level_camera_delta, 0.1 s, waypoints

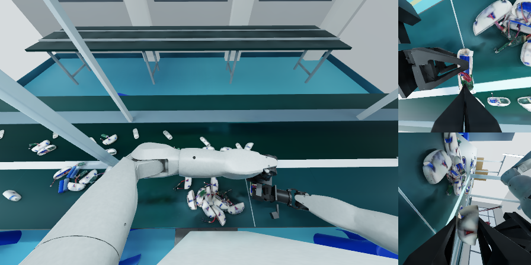R 279 696 134, -95 20 25, -21 -98 -1, 37. L 279 655 174, 14 99 2, -94 13 30, 0. Base. Head 0 54. Camera 791, 0 81 58, 100 0 0

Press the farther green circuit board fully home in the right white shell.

R499498500500500501463 L499487502484490501533 E500501
